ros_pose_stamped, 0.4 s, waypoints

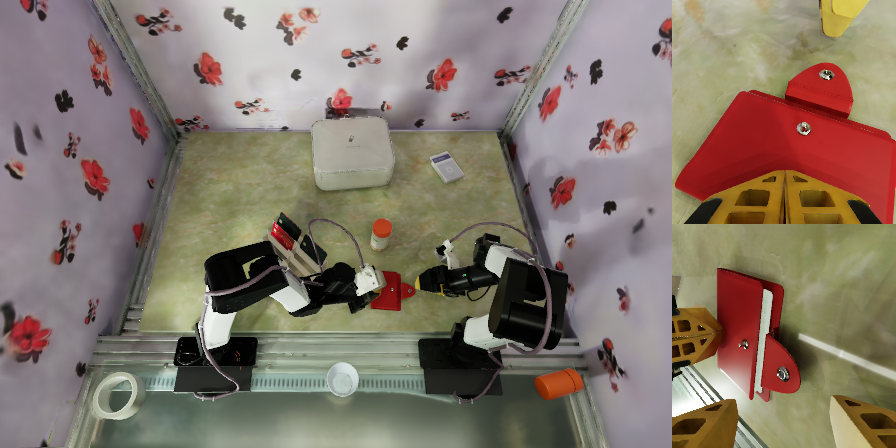R 165 -229 46, 7 72 -69, 12 -69 -71, 46. L 166 -107 24, 26 -82 -50, -95 -30 -1, 0. Camera -182 1 977, 50 1 -87, 1 -100 0
right_pose: {position: {x: 0.1652, y: -0.2294, z: 0.0455}, orientation: {x: -0.918, y: -0.041, z: -0.056, w: 0.390}}
right_gripper: {position: 0.0455}
left_pose: {position: {x: 0.1665, y: -0.1065, z: 0.0242}, orientation: {x: 0.697, y: -0.515, z: 0.404, w: 0.293}}
left_gripper: {position: 0.0000}

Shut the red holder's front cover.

right_pose: {position: {x: 0.1630, y: -0.2176, z: 0.0404}, orientation: {x: -0.913, y: 0.047, z: -0.012, w: 0.406}}
right_gripper: {position: 0.0449}
left_pose: {position: {x: 0.1653, y: -0.1036, z: 0.0195}, orientation: {x: 0.702, y: -0.519, z: 0.394, w: 0.287}}
